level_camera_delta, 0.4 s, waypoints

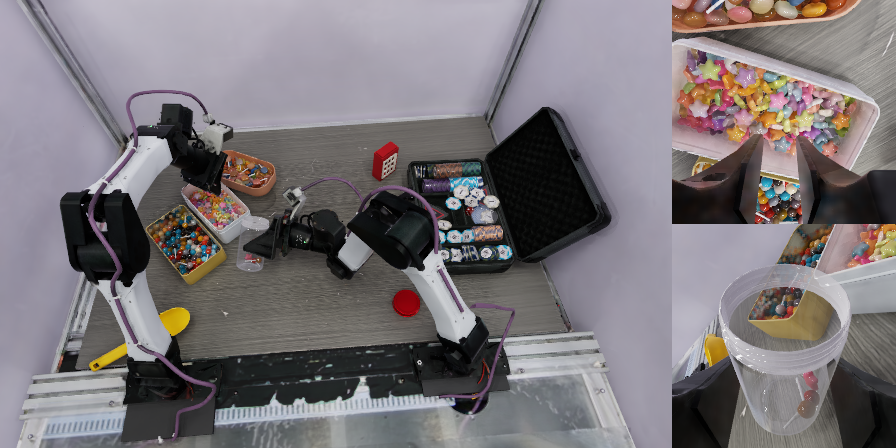R -208 814 474, -97 -2 23, 15 70 70, 64. L -321 781 614, 24 89 39, 88 -3 -47, 27. Camera 894, -2 84 54, 100 2 0

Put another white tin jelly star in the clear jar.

R500501500500500500458 L488518542525534495499
